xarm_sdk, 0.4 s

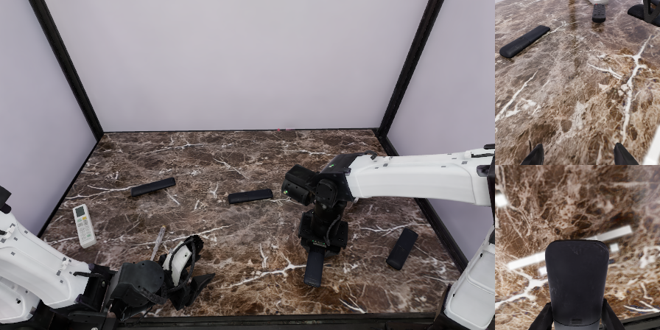R 177 -171 65, -2 -1 -100, -27 -96 2, 37. L 128 98 58, 61 -65 -45, -73 -68 -1, 57. Camera -174 -20 663, 73 3 -68, 4 -100 -1
right.set_servo_cartesian([177.1, -170.8, 65.5, 178.9, 1.1, -15.9])
right.set_gripper_position(332)
left.set_servo_cartesian([128.2, 98.2, 57.5, -178.3, -63.2, -48.7])
left.set_gripper_position(509)

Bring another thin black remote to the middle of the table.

right.set_servo_cartesian([192.6, -127.2, 80.4, 179.8, 1.6, 32.9])
right.set_gripper_position(0)
left.set_servo_cartesian([128.2, 98.3, 57.4, -178.1, -63.3, -48.7])
left.set_gripper_position(516)
